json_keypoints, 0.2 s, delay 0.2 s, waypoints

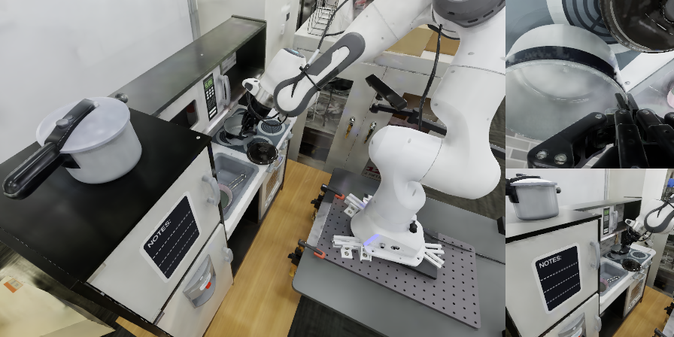R 539 -75 69, 39 28 -88, -58 81 0, 5. Camera 181 531 691, 30 -59 -75, -89 -46 0
{"arm": {"points": [492.2, -108.7, 173.8, 546.6, -85.6, 68.6, 532.1, -65.3, 68.5]}}

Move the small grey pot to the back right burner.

{"arm": {"points": [490.9, -109.3, 180.7, 542.5, -84.3, 74.8, 530.6, -67.7, 74.9]}}
